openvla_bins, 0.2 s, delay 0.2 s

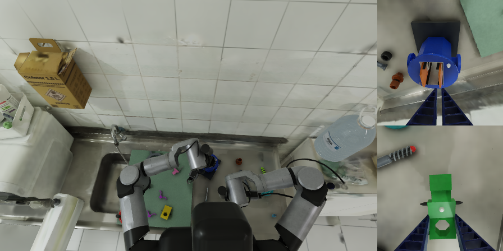R 236 388 1044, 25 46 85, 2 88 -48, 38. L 97 177 1082, 24 27 93, -84 -43 34, 9. Camera 1170, -1 -48 -88

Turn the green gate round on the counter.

120 126 133 128 115 105 0 128 128 128 128 128 128 22
